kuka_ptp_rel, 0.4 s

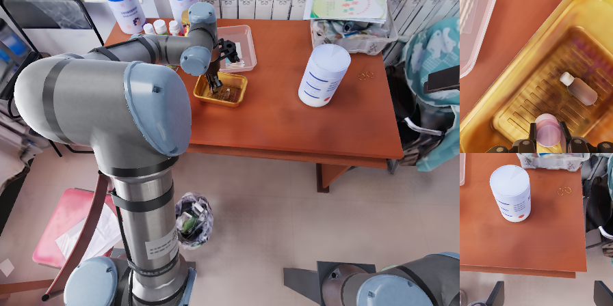R joints -71 -53 -113 -77 80 15, 374 -367 416, 48 -1 -88, 1 -100 2, 87. L joints -94 -127 -85 -58 90 55, 678 128 32, 0 0 -100, -85 -52 0, 26. Camera 69 1 770, 41 6 -91, 6 -100 -4

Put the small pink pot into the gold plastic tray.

L: PTP_REL {A1 0.01, A2 1.74, A3 1.21, A4 -3.04, A5 0.01, A6 0.01}
L: GRIP(39.2)
